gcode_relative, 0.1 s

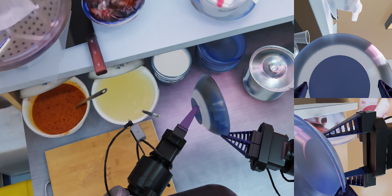R 269 -210 313, 55 83 -1, -83 55 1, 3. L 345 -150 322, 68 -73 5, -5 1 100, 83. Camera 124 31 1084, 36 -10 -93, -26 -96 0

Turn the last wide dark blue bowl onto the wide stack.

T1 G91 G1 X8.2 Y-6.3 Z-5.9 A-3.4 B0.6 C-0.8 S0.0
T2 G91 G1 X-0.4 Y8.1 Z0.7 A0.0 B0.0 C0.0 S84.4
